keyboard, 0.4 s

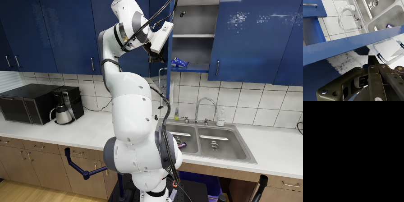R 57 113 783, 49 66 57, -45 75 -49, 0. Camera 1069, 0 40 92, 100 0 0

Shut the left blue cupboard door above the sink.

> d46 w13 q1
